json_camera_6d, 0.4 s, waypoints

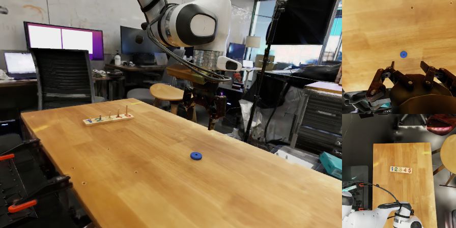R 88 33 614, -8 94 32, -61 -30 73, 88. Camera 334, 8 -95 -32
{"arm": {"position": [0.088, 0.033, 0.614], "rotation": [-0.786, 0.136, -0.604, -0.613, -0.298, 0.731], "gripper": 0.088}}

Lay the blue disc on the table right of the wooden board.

{"arm": {"position": [0.090, 0.033, 0.614], "rotation": [-0.792, 0.133, -0.595, -0.605, -0.296, 0.739], "gripper": 0.088}}
